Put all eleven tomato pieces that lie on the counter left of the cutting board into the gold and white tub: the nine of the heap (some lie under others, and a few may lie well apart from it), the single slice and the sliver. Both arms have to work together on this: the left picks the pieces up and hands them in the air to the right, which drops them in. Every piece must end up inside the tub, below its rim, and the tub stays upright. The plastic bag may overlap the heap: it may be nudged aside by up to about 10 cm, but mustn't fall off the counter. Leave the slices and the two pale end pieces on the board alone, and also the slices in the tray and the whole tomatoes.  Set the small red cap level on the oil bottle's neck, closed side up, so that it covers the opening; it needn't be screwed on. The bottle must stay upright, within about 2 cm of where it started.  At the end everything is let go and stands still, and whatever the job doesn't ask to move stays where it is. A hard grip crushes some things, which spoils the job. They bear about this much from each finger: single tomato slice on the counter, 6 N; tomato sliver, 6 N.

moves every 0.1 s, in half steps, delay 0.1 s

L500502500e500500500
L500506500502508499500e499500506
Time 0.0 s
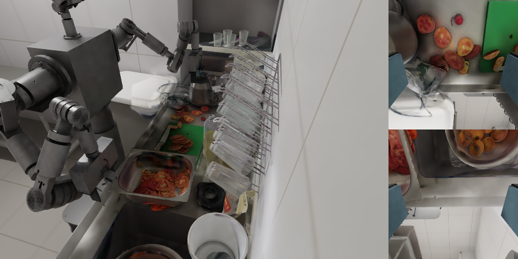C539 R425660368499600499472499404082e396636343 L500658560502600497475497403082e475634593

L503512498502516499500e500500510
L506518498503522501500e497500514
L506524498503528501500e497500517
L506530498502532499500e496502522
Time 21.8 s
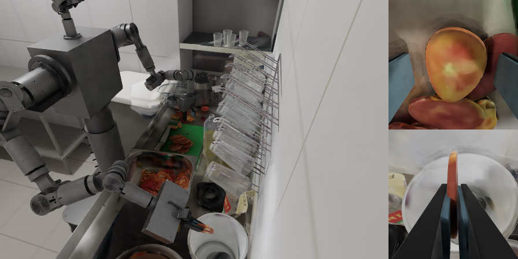C539 R503668338583553484471517406004e385656353 L490720550493599493434490426070e445668588

R502506499 L500504500
R503506498 L500504500
R503506501
R503504501 L497504499
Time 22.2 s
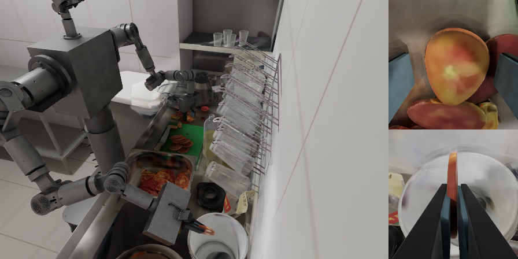C539 R504669338583553484471517406004e385656353 L490721550493599493434490426070e445668588

R502504499e496496491
R502504499e496494491 L500502500
R501504497 L500504500
R502504499
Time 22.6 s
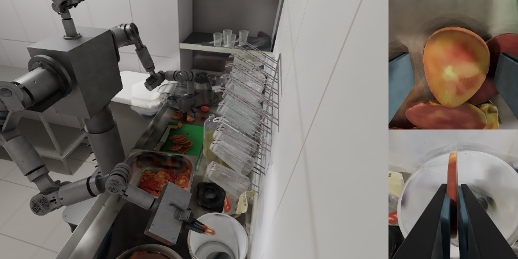C539 R505670338583553484472517406004e385656352 L490722550493599493434490426070e445668588

R502504499 L500502500
R502506499 L501502502
R503506501 L500504500
R503504501
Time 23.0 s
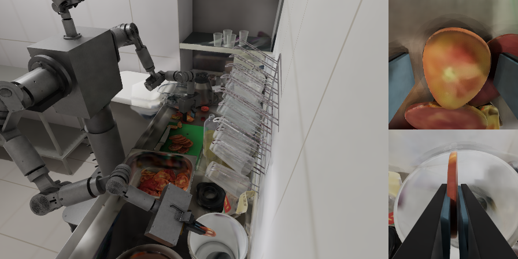C539 R505671338583553484471517406004e385656352 L490722550493599493434490426070e445668588

R502504499 L500502500
L500502500
hold
hold
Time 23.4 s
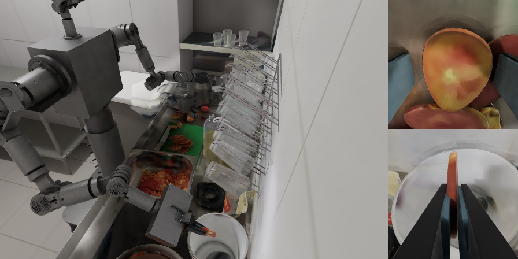C539 R505672338583553484471517406004e385656353 L490723550493599493434490426070e444668588

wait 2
L500502500
L500504500
hold
L500504500
hold
L500500500
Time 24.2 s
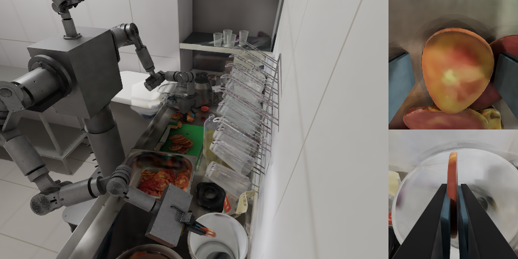C539 R505672338583553484471517406004e385656353 L490723550493599493434490425070e444669588

L500500500
L502496503
L501496502
hold
hold
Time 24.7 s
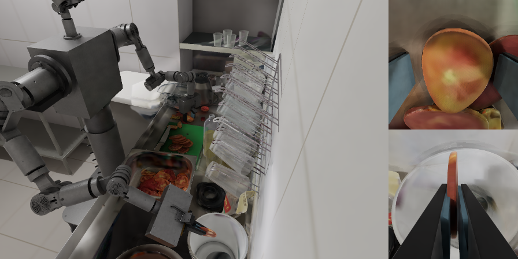C539 R505672338583553484471517406004e385656353 L490723549493599493434490426069e444668588

L500502500
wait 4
R501500502502500499540 L500500500500498500473
R500500500502500499540 L500502500500498500473
R500500500500500500529 L499502498500500500488
R500500500500500500510 L500500500500500500490
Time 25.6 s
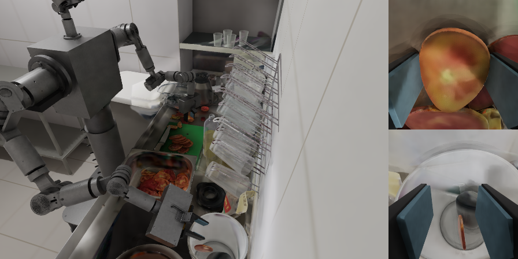C539 R506672338584553484472517406041e385656353 L490723550493599492434490425053e444668588

R491484501 L500488500500500500490
R482468502 L500476500500500500490
R470444506 L502458499
R460424508 L502442499
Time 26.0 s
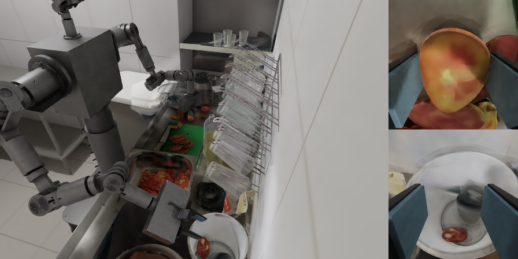C539 R502667339583553485472517406046e385655351 L490719549493599492434490426053e445668588

R478452503 L502464499
R497488499 L502492499
hold
hold
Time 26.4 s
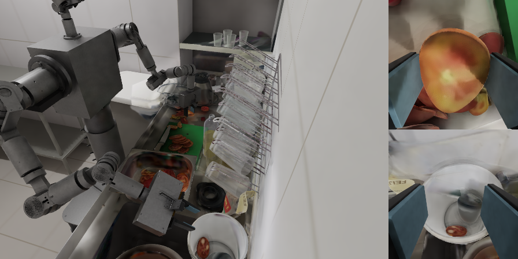C539 R499658339584552485472518406046e384654350 L490713550494600493434490426053e448667588

R507514539508496502500e505506511
R520546641529486504500e521520541
R525574766556474511500e537534576
R502578863572464521500e546538607
R491538723542476513500e527522569
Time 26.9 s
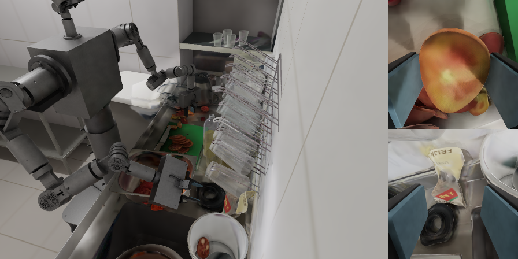C539 R502670380580559513482544412046e389658360 L490713550494600493434490425053e448667588

R465520738544476516500e521520578
R417512860568464533500e531524621
R439498727541474521500e518512580
R431478687535480520500e512506571
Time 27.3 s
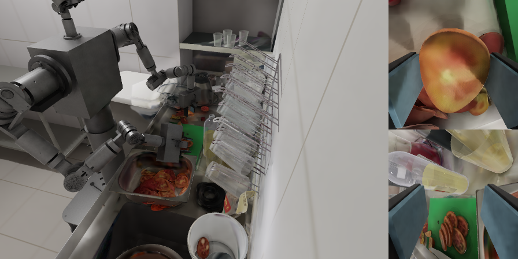C539 R492675441563557553489574433046e395663381 L490713550494600493434490425053e448667588

R398468728543474529500e512506589
R419470666528478520500e506502566
R472486558509492506500e502500525
R497496509
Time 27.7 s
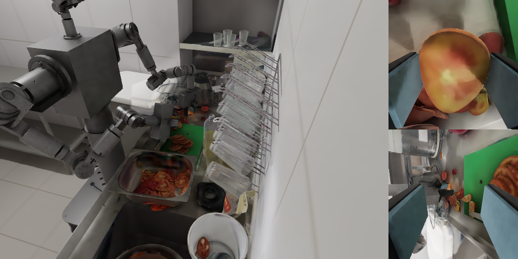C539 R476670476546551573485585449046e397664394 L490713550494600493434490425053e448667588

hold
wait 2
L509492477495508496490e507496496
L524468418482534488490e532480486
L533434352468564481490e560460474
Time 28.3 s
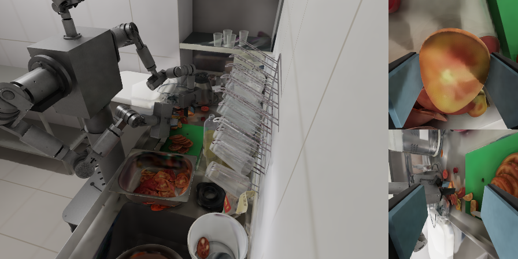C539 R476670477545551573486585449046e397664394 L491711545495599489429489431053e450665587

L521402310462584475490e577438465
L494382294458594470490e586420459
L461376307461596471490e581410460
L436388341468590474490e572404461
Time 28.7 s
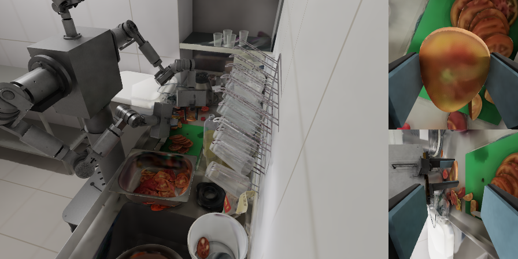C539 R476670477545551573486585449046e397664394 L492690503497592461400493493053e465652580

L429410381475576478490e558410468
L439436423483556482490e541428475
L463464460491532490490e522456485
L489488488498512497490e508482494
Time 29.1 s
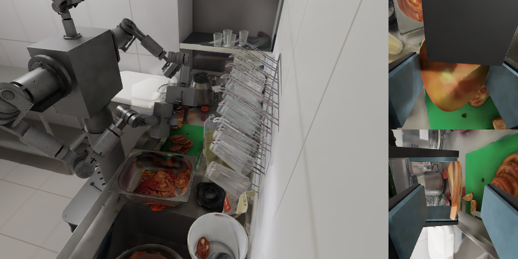C539 R476670477545551573486585449046e397664394 L478672479486585449410511543053e476635573

hold
hold
hold
hold
R500500500500500500460
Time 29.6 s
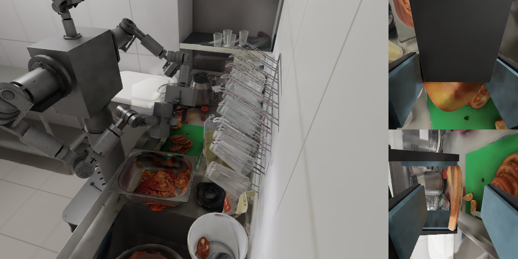C539 R476670477545551573486585450046e397664394 L477672479485585449412512545053e477633573

R499500498500500500460
R498500501500500500470
R500500500500500500489
R500500500500500500493
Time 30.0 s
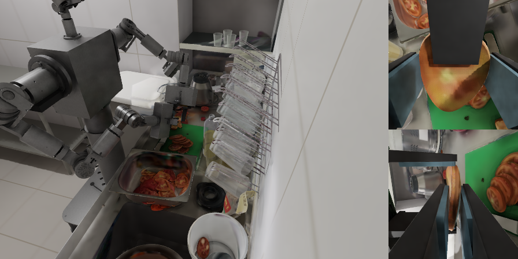C539 R476670477545551573485585450008e397664394 L477672479485585449412512546053e477633573

R500500500500500500493
R500500500500500500493
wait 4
L498500501500500500516
L498500501500500500516
L502488506500500500507e488520489
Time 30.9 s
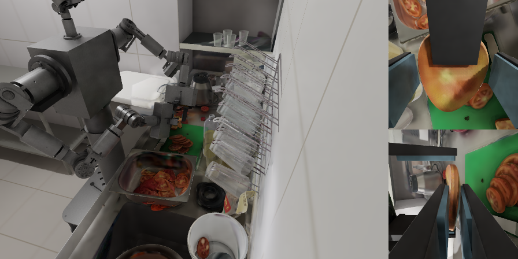C539 R476670477545551573486585449007e397664394 L477671478485585449412512546061e477633573

L505478514e488520489
L504466517
L507458522
L506474513
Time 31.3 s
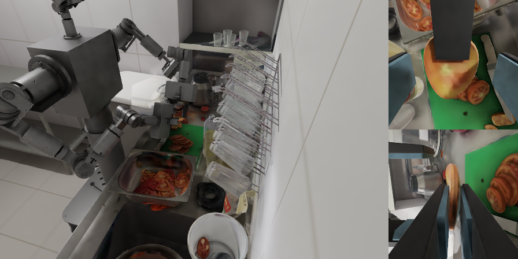C539 R476670477545551573485585449007e397664394 L477666481484585449412512546068e476635572

L502494503e496506498
Le495508496
hold
hold
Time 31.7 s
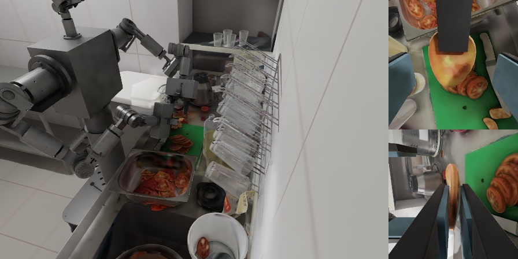C539 R476670477545551573485585449007e397664394 L478664483485585449412512546068e476634572

hold
R515506473495504496494e499500488
R554518398481512486494e496500462
R593526302463522474494e491498429
R609520219448532465494e483494403
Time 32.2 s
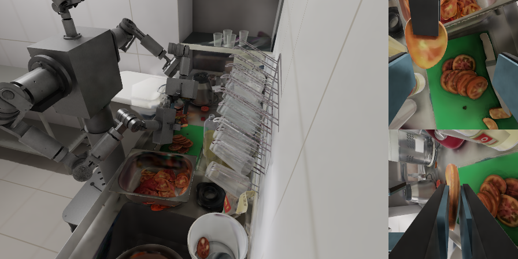C539 R484672461554554564488580442007e396664388 L478664483485585449412512546068e476634572

R599502158438536465494e475486389
R550496295463520481494e484490434
R527478286458522485494e481484436
R520452175435532479494e469474408
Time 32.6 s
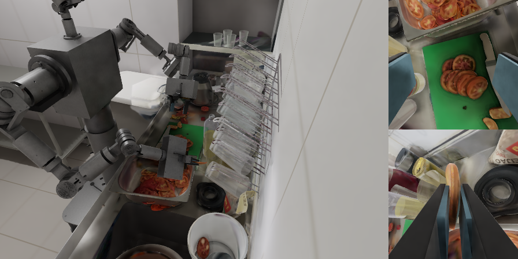C539 R501673403576558528488556418007e392662370 L478664483485585449412512546068e476634572

R504464295463522489494e478482442
R487460330467518494494e480482453
R476442289454522493494e474478443
R475454348471518496494e479484459
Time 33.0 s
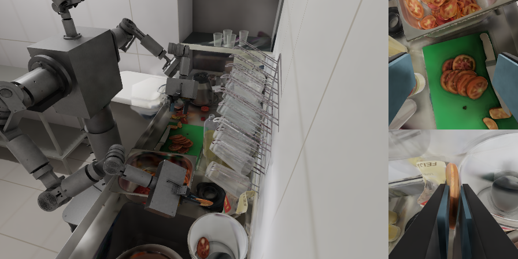C539 R500663353583555494476525406007e387658357 L478664483485585449412512546068e476634572

R489484447490506500494e493494486
R499498491
hold
hold
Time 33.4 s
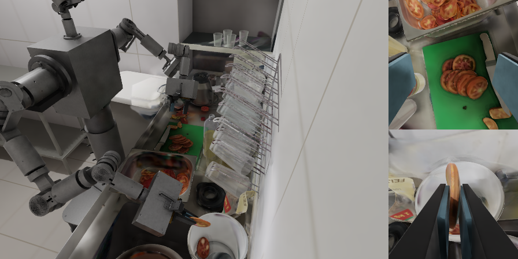C539 R498659339583553484471517406007e385656352 L478664483485585449412512546068e476635573

hold
L506518513504492502500e496510508
L520562551515476504500e485534527
L532610601530460509500e470558549
L530642644541446511500e454574565
L518652674547436509500e441578576
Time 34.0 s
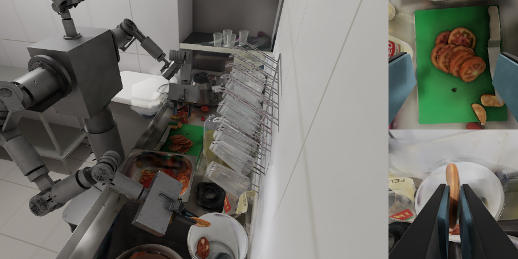C539 R498659339583553484471517406007e385656352 L482677494490590457405504531068e473641578

L498642687548436506500e434570581
L483616678546444503500e435556575
L478582645536458500500e445540559
L483546589522476500500e465522538
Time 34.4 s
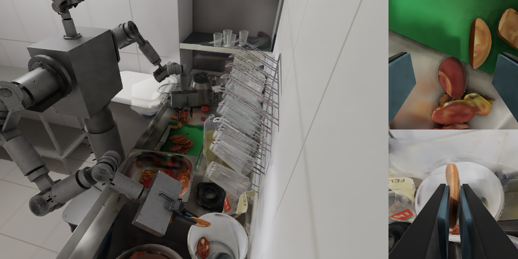C539 R498659339583553484471517406007e385656352 L484708537500600493402498479068e459656594

L491518533508492502500e487506513
L499502506
hold
hold
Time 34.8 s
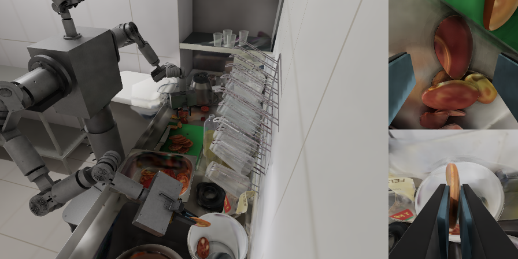C539 R498659339583553484471517406007e385656352 L482712545500600500404500472068e456659599

hold
R506510498 L502508499500498500490
R511520498 L502516499500498500490
R512524497 L500518500
R509518499 L500512500
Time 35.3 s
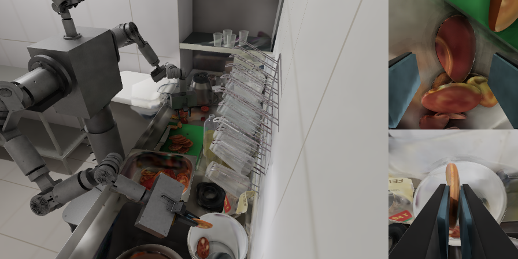C539 R500662339584553484471517406007e385656353 L482714545500600500404500471060e455659599

R507516500 L500510500
R511518498e496494491 L500512500
R511518498e495494489 L498512501499498498500
R507516496 L500512500e488510496
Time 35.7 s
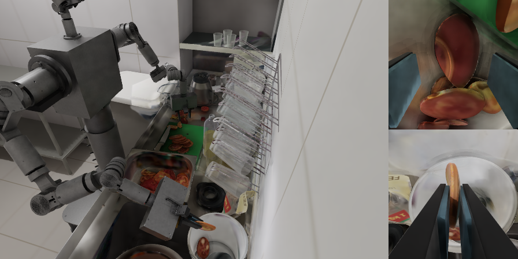C539 R502666339584553485472517406007e385656353 L483717545500600500404500471059e454660599

R505512497 L499510498
R506510498 L499508498
R507512500 L500508500
R506512498 L500508500
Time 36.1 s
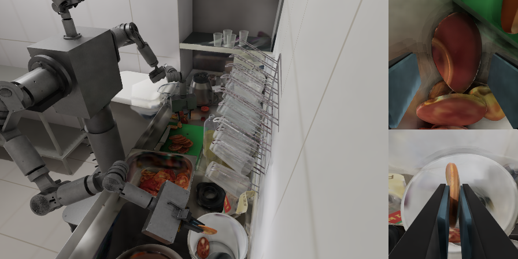C539 R504668338583553484471517406007e385656353 L482719545501600500405501470059e453661599

R504510499 L500506500
R504508499 L500506500
R504508499e497496492 L500506500
R504508499e497496492 L500504500
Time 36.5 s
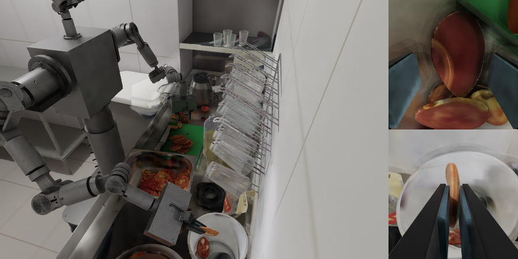C539 R505671338583553484471517406007e386656353 L483720545501600500405501470059e452662599

R502508496 L500504500
R503506498 L500504500
hold
L500504500
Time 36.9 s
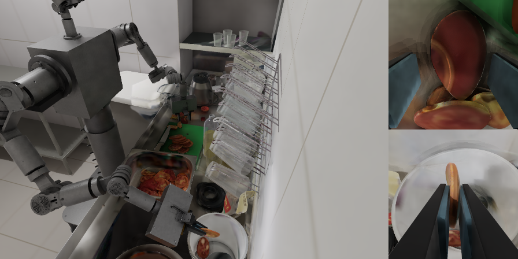C539 R505672338583553484471517406007e386656353 L483721545501600500405501470059e452662599

L500506500
L500504500
L500504500
L500504500
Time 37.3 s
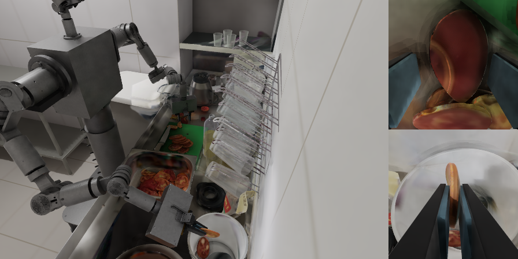C539 R506672338583553484471517406007e386656353 L483722545501600500405501470059e452662599

L500504500
L500506500
L500506500
L498504501
